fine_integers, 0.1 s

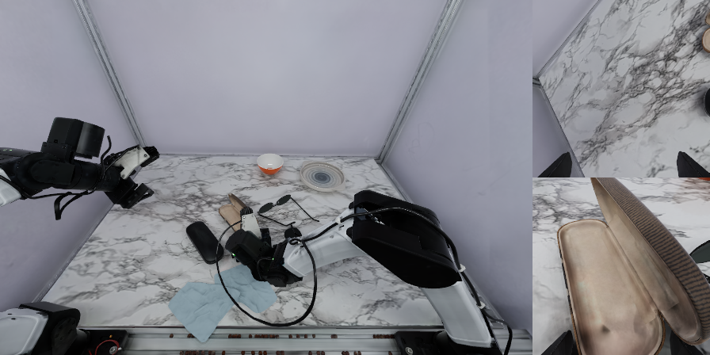R 288 56 14, 83 30 -48, 31 -95 -5, 73. L 319 337 202, 68 -13 -72, -57 -71 -41, 81. Camera -94 0 571, 77 -1 -64, 0 -100 1
28793,5595,1431,-25104,-3575,-14788,7257,31902,33720,20225,-25432,11070,-10872,8079

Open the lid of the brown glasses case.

28578,5460,1350,-25154,-3537,-14632,7402,31902,33720,20225,-25432,11070,-10872,8154
